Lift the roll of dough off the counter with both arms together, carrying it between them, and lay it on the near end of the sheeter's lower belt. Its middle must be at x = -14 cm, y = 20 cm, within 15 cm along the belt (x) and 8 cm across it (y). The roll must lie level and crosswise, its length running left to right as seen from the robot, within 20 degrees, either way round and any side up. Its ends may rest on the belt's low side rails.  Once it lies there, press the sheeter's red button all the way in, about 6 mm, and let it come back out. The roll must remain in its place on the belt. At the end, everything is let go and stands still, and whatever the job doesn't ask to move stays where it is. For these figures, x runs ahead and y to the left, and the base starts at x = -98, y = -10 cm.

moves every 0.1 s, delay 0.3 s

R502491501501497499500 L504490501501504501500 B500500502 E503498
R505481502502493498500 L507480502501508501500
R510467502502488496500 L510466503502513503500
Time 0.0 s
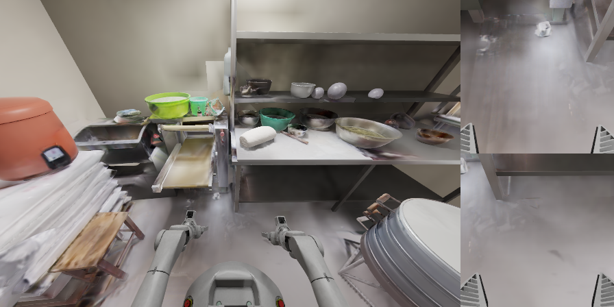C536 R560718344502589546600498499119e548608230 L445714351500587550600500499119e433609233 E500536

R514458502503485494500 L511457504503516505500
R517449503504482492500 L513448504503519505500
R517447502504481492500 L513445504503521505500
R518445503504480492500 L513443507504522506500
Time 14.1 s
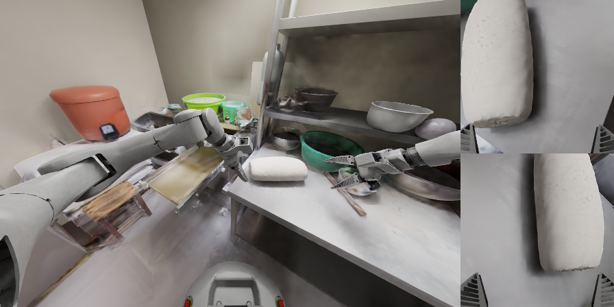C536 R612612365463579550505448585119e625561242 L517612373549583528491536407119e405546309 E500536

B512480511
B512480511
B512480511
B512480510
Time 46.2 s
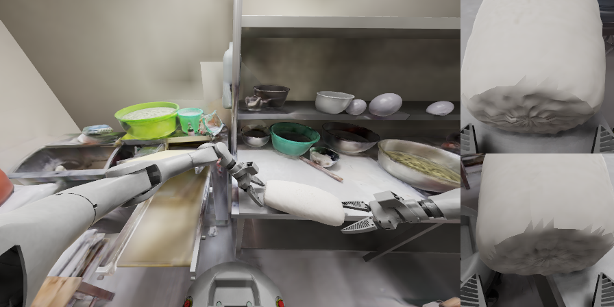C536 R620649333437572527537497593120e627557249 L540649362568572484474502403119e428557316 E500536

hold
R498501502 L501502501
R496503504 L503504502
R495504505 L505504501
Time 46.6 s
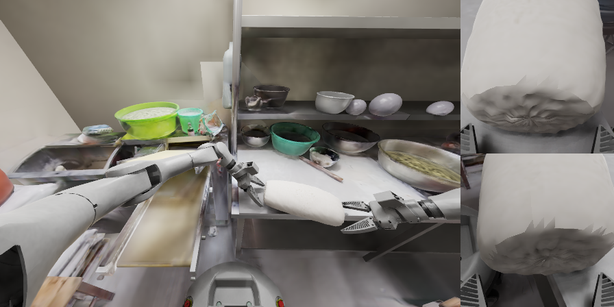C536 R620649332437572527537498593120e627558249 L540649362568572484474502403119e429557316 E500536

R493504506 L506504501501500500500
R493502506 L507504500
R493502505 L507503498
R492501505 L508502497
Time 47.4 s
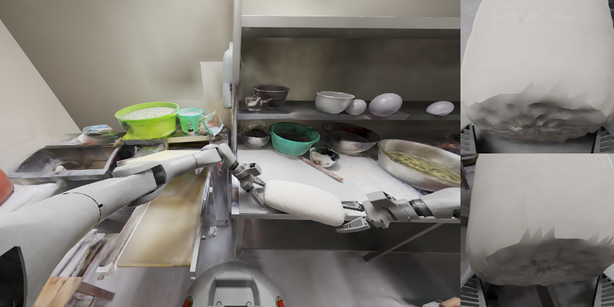C536 R616651335437573527537498593120e627558249 L544651362567572485474503403119e432558316 E500536

L501497501
L501497501
L501498500
L501498500
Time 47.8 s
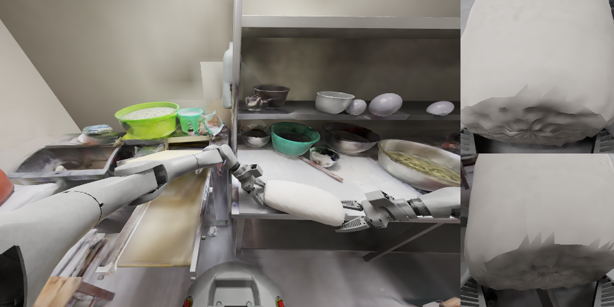C536 R615651335437573527537498593120e627558248 L544653361567573484474503403119e433557316 E500536

hold
hold
hold
hold
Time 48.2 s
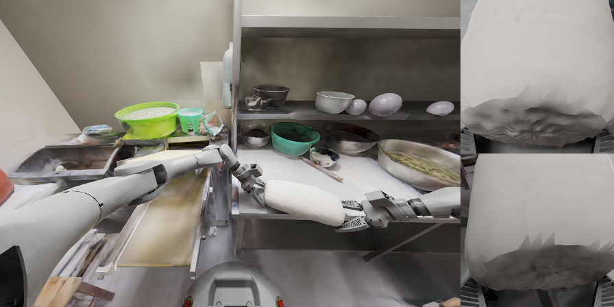C536 R615651335437573527537498593120e627558248 L544652361567573484474503403119e433557316 E500536

R496498502 L504498499
R491496503 L509497497
R489495502 L511494496
R488495498 L513491495
R487494497 L514488495
R487492499 L515485494
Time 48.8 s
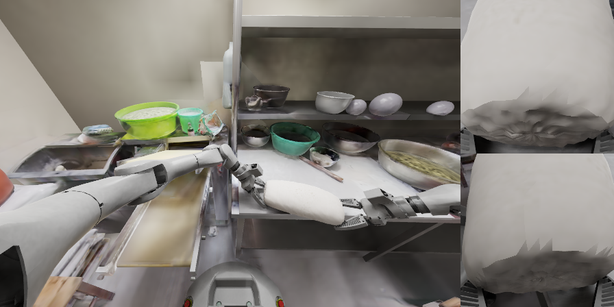C536 R615650337438574527537497593120e627558248 L545652361567573485475502403119e433557317 E500536

R487489500501498503495 L516482494
R486487501501498503495 L516479494500502497500
R486482503502498503495 L516476494500502497500
R486482502502498503506 L517473494501502496500
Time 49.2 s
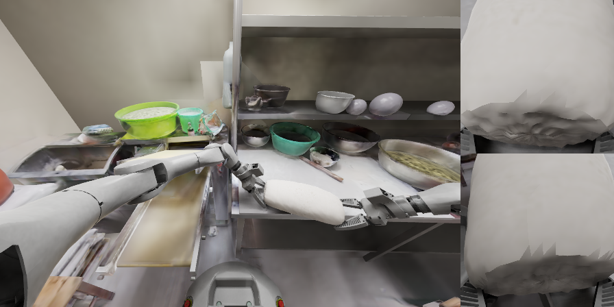C536 R615649335439575527539498592121e627557245 L544652361565575485476502403119e433556317 E500536

R486482498502497503500 L517469490501502495500
R487480498502497503500 L517466489501502495500 B508501499
R485482498502496503500 L514467487500501495500 B510501499
R483484497501495503500 L511470484500500495500 B511501500
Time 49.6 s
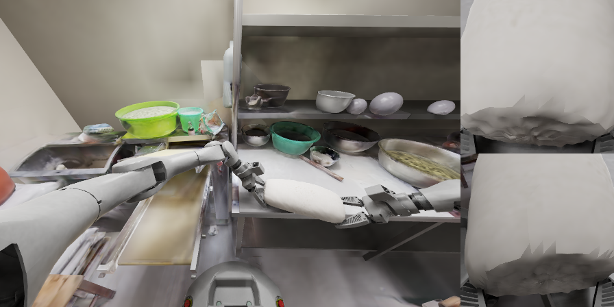C536 R614646335439575526539499592120e627556244 L544650361564576486477501403120e432555317 E500536

R482483498502494502500e497508496 L509470483500499495500 B511501501
R484483501503495502500e497511496 L511473487501499495500 B509501502
R482488500503496504500 L510477485500499495500 B506501503
R481489500502494504500 L508480483500499495500
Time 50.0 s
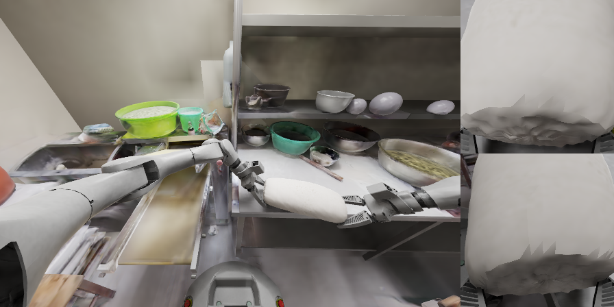C536 R613642334439575524536499593120e627556243 L542646358564576487479501402120e426554316 E500536

R480485503503493503500 L506478483500498494500
R481480507505493503500 L506478484501498494500 B497501505
R481481506505493503500e499501503 L506479485501498495500 B494501506
R479483505504492503500 L504482484500498496500 B491501507
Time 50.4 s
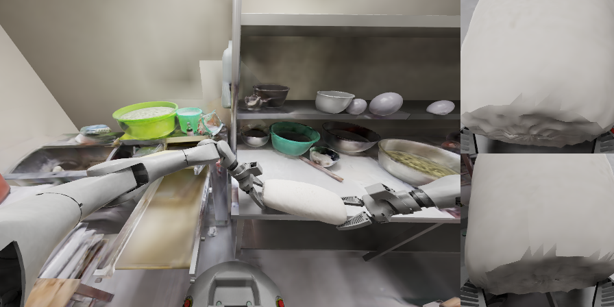C536 R611643332438575521533501594120e626559243 L539645355564576490483501401120e419555313 E500536

R477484507504492503500 L503482485501498496500 B488501507
R477480510505492503500 L502482486501498496500 B486502504
R476477513506492504500 L501481488501497496500 B486502502
R475479511506492504500 L501483486501497496500 B488502499
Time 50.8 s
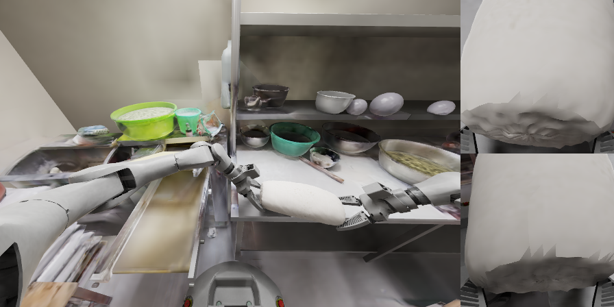C536 R609643331437576516528502596120e626559244 L536643351565575493489501401120e412556309 E500536

R478477513506493504500 L504483489502499496500 B491502496
R477479511506494504500 L503483490501499496500 B494501493
R476479511505494503500 L502483489501499495500 B497501490
R474480513505494504500 L500482491502499495500 B501501487
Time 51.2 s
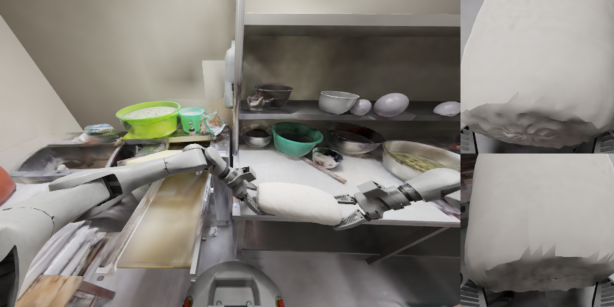C536 R605643332436575513522502598119e627558247 L531643348566576498495501400120e405557305 E500536

R473484509504493504500 L500484488501499496500 B504501484
R474484509504493503500 L500484488501499496500 B507501482
R476482510505494503500 L502483490501499496500 B509501480
R474484507504496504500 L501484491501500496500 B510500480
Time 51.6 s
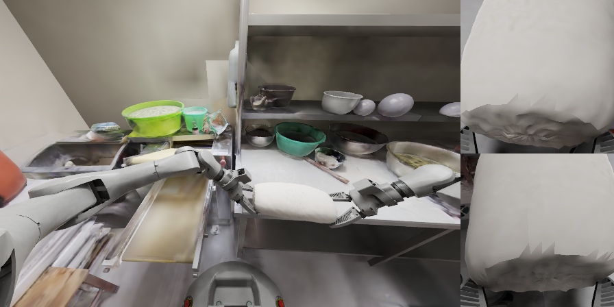C536 R601642334435575510517502599119e627557249 L526643346566575501499502400120e400557301 E500536

R473487505503497504500 L500484492501501496500 B510501482
R473487504503497503500 L500483493501501496500 B510501486
R473487504503497503500 L501482494502502495500 B507501491
R473487504503497503500e499501498 L501482494502502495500 B505501495
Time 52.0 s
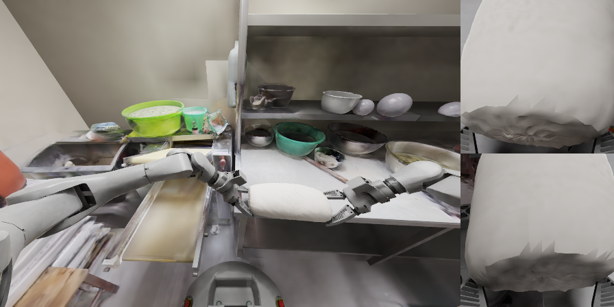C536 R596641335434575508513500599118e627558251 L520643344565576503503501400120e395556297 E500536

R475487503503497504500 L503482494502502496500
R474491499502498504500 L503482493501502496500
R473491499501498503500 L503483493501503495500
R472487501502498503500 L502482495502503495500
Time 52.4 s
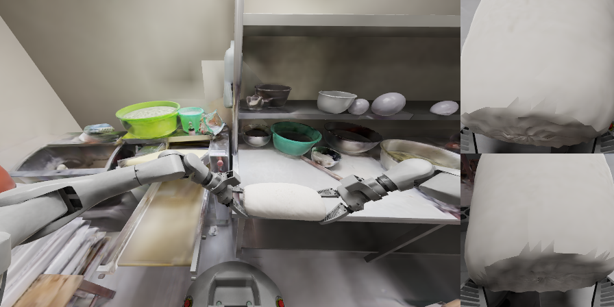C536 R590640337434575508511499599118e627557250 L514643344565576505505502400120e391555293 E500536

R472485503503498504500 L502481496502503495500
R472488500502498504500 L501482495502503495500
R474489500502498504500 L504482494502503495500
R474488501502498504500 L504482496502503496500
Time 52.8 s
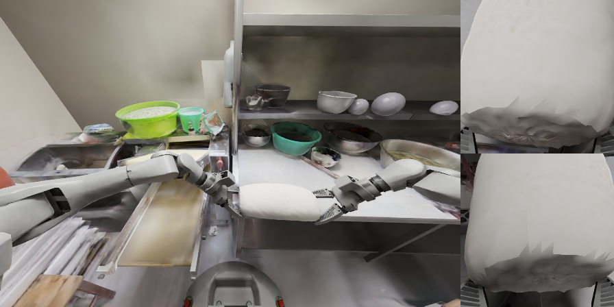C536 R584641336435575508511500599118e627556249 L509643343565576504505501400120e388553290 E500536

R474488501502498503500 L503482495502503496500
R472486502503498503500 L502481496503503495500e494498488
R472487500502498504500e497510494 L502482496502503495500e494498488
R472489498501498504500e496514494 L502485493501503496500
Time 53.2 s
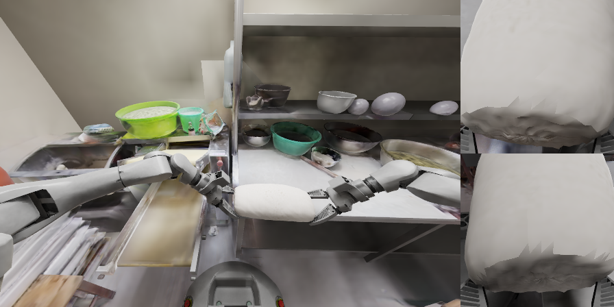C536 R579641336434575507511500599118e627556249 L503643343565576504506501400120e386551288 E500536

R473490497501498504500 L503485492501504496500
R473488499502498504500 L503484494502503495500
R472487500503498504500e495513494 L502483496503503495500
R471486500502498504500e494517494 L501483495502503496500
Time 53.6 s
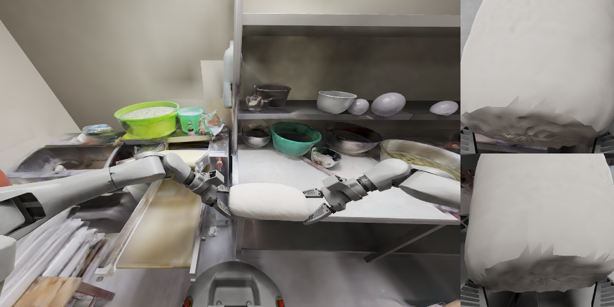C536 R573641337434575507511500599118e626559247 L498643343565576504506501400121e383549284 E500536

R470489498501499504500 L501484494501504496500
R471487499502498504500 L501485494502504496500
R474485501503498504500e496510497 L504484496502503495500
R473486500502498504500e495513497 L504484495502503495500
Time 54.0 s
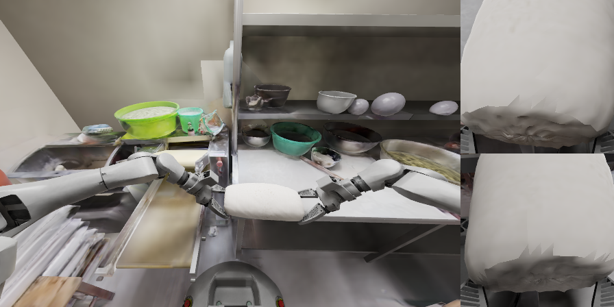C536 R568641336435575507511500599118e625563246 L492643343565576504506501400121e381547281 E500536

R471486500502498504500 L502484495502503496500
R470485500502498504500 L501484494501503496500
R471485501503498504500 L502483495502503495500e497500489
R471485500503498504500 L502484495502503495500e497501489
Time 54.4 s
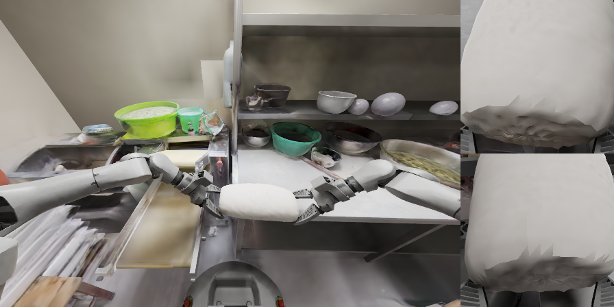C536 R563642336435575508511500599118e624566246 L487643343565576505505502400121e380545279 E500536

R473485500502498504500e495509500 L504488492501503496495
R472486498501498504500e495511500 L502489491500503496495
R471484501503498505500 L501486495501503496500
R470484501503498505500 L501485495501503496506
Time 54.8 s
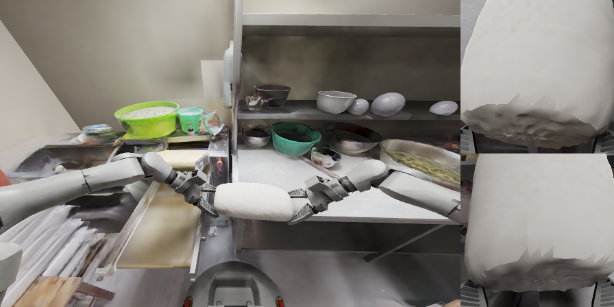C536 R557642336435576508511499599118e624567246 L481642343566575505506502400121e378544275 E500536

R471485501502498504500 L501485494501503496500
R471484501503497504500 L501485494501503495500
R473483502503497504500 L504485495502503495500
R473484501503498504500 L504485494501503495500e499501491
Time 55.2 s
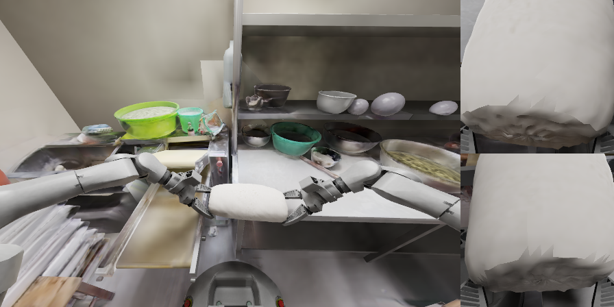C536 R551642336435575508512500599119e622570246 L475643343565576505506502400120e377542273 E500536

R472484500502498504500 L503485494501503496500e499502491
R471484499502498504500 L502489492501503496500
R470484499502497504500 L501490491500503496500
R469483501503498504500 L501486495501503496500
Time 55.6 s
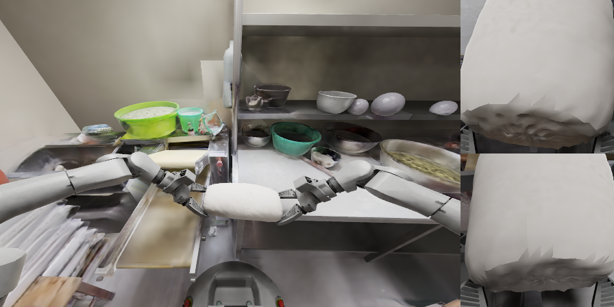C536 R546642337434575508511500599119e622571248 L470642344566575505505502400120e376541271 E500536

R472482501503498504500 L504486495502503495500
R472483500503497504500 L504486494501503495500
R472484500503497504500 L503485493501503495500
R471484501503498504500 L502485494501503495500
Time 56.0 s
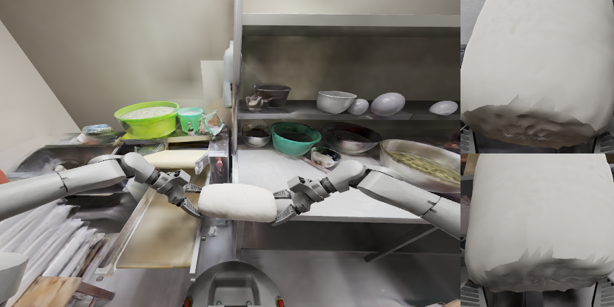C536 R540642336435575508512500599119e620573249 L464642343565576505506502400120e376540269 E500536

R471484500503498504500 L502485494501503495500e499503492
R471484500502498504500 L503485494501503496500e500504492
R473484500502497503500 L506491492500503496500
R472484498502497504500 L504493490500503496500
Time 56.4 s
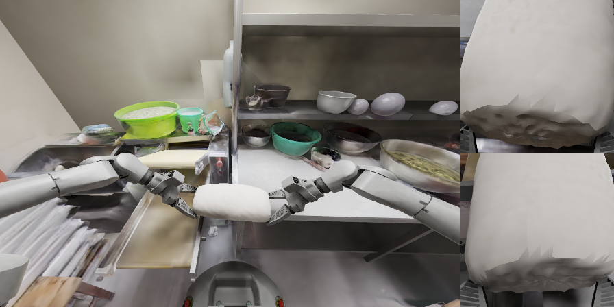C536 R534642336434575508512500599119e619575251 L458642343565576505505502400120e375538267 E500536

R471481502504497504500 L503488494501504495500
R469482500503498504500 L501487494501504495500
R470482500503498504500 L502487494501503496500
R471483500503497504500 L502487494501503496500
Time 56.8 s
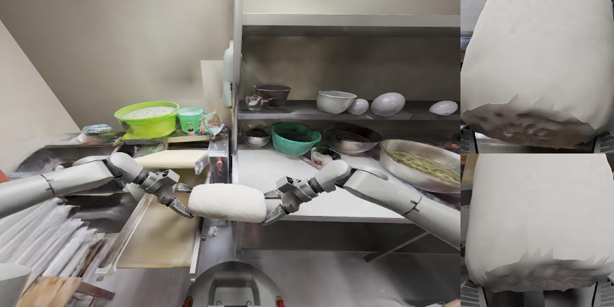C536 R530643336435576507512501599119e618577252 L454642343565576505506502400120e375539266 E500536

R473484500503497504500 L504486494501503495500
R473483501503497504500 L505486494501503495500
R472484500503497504500 L504487493501502495500e500503492
R471484500503497504500 L503487492501502495500e499503492
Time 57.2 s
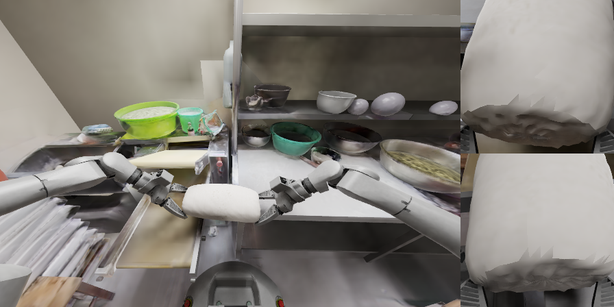C536 R523643336435575507512500599119e615580255 L447642343565576505505502400119e375538265 E500536

R471484499503497504500 L503493490500502495500
R470484498502497504500 L502493489500502495500
R472482501503497504500 L504488493501502495500
R472483501503496504500 L504488493501502495500
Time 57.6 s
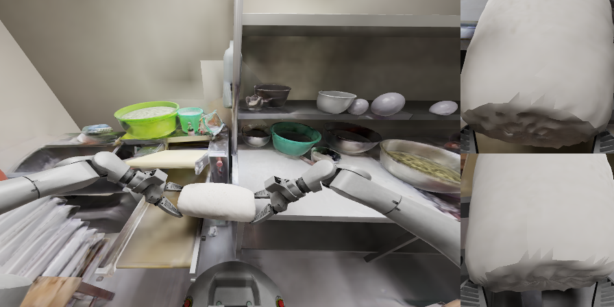C536 R518643336435575507511500599119e613582257 L442642343565576506506503400119e374537263 E500536

R472484500503496504500 L504488492501502495500
R472484500503496504500 L503488491501502495500
R472484500503496504500 L503488491501502495500
R472484500503496504500 L503489491501502495500
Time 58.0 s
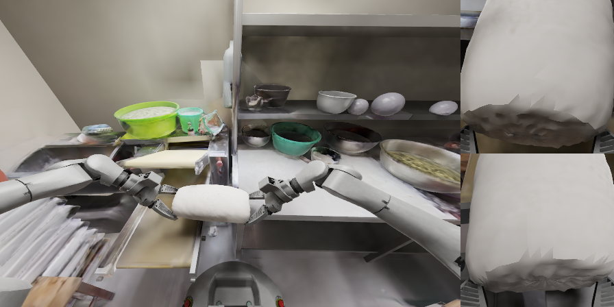C536 R512643336434575506510501599119e610584259 L436643342565576506507502400119e374537262 E500536

R473484500503496504500 L504489491501502495500
R473486498503496504500 L505491490501502496500
R473486498503496504500 L504492489501501496500
R473486497502496504500 L503494487501501495500
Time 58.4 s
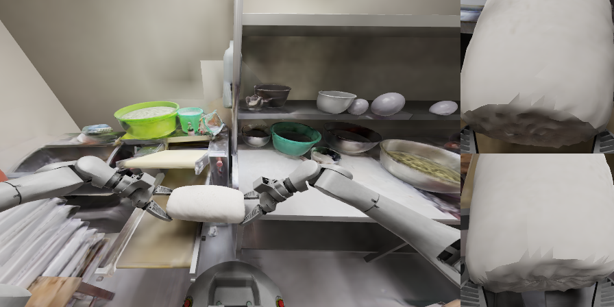C536 R507644336434575505508500600119e607587262 L430643340565576507509502400119e374536261 E500536

R472486495502496504500 L502497485500501495500
R472486496502496504500 L502495487500501495500
R473485499503496504500 L503492490501501495500
R474485499503496504500 L503492491501501496500
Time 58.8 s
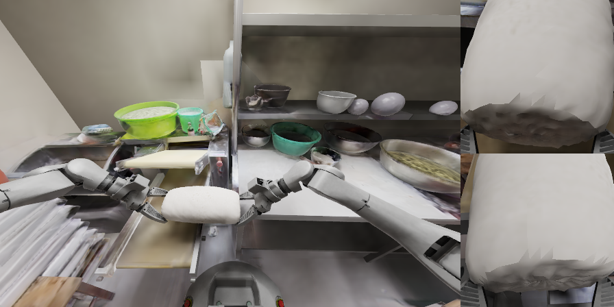C536 R502645336434575504506500600119e605589264 L425644338565576509510502401119e374536258 E500536

R474486498503496504500 L503493490501501496500
R473487497503495504500 L502494488501501495500
R473487497503495504500e492500509 L502495488501501495500
R473486498503496504500 L502494489501501496500e498511485
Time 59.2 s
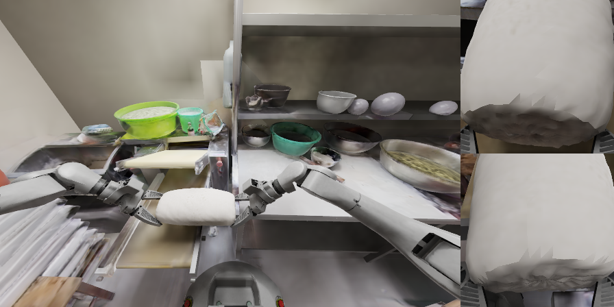C536 R497646335434575503504500600119e602590266 L420645336565576510512502401119e374536257 E500536

R473484499503496504500 L503493492502500496500e497514481
R473485497502496504500 L502498488501500495500
R473486493501495504500 L501501485500500496500
R472484496502495504500 L499495491502501497500
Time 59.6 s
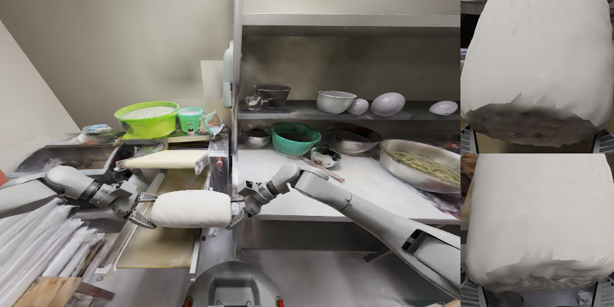C536 R492647334434575502502500600119e600591268 L416646334565576510513502401118e374538255 E500536

R473484497503496504500 L499494492502501497500e499511487
R473485495503496504500 L500495491502501496500e499514486
R474486496503496504500 L502496492502500496500
R473486496502496504500 L500495493502501497500
